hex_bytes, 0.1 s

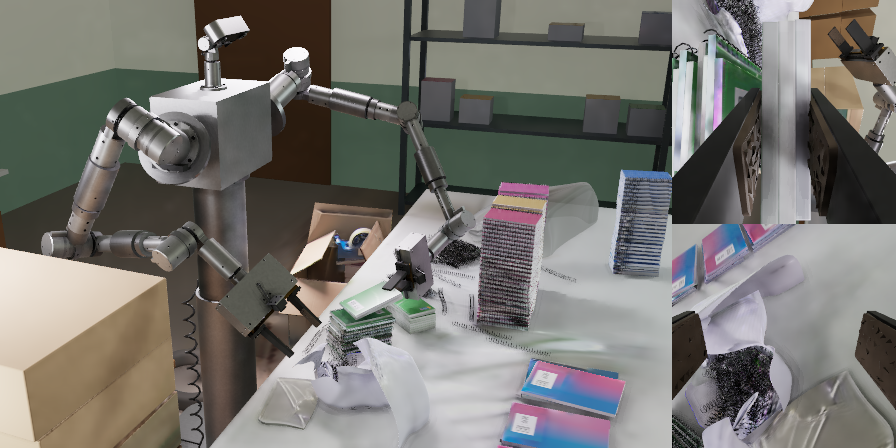R -69 722 1332, 73 63 -27, -60 40 -70, 78. L 132 788 1678, -57 21 -79, -20 -97 -12, 18. Camera 922, 0 34 94, 100 0 0

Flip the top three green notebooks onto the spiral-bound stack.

8008008008008008000367F17F18078008037F53FC
